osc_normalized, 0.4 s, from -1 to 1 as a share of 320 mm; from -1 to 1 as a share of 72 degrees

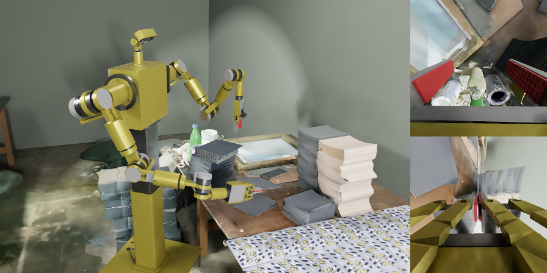R 655 -73 148, 54 81 -24, 12 21 97, 1. L 413 425 261, -1 0 -100, -4 -100 0, 83. Camera 949 -1611 987, -32 88 -34, 94 35 0

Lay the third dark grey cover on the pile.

[-0.042, -0.020, -0.202, -0.048, 0.047, -0.007, 1.00, 0.000, 0.000, 0.000, 0.000, 0.000, 0.000, -1.00]
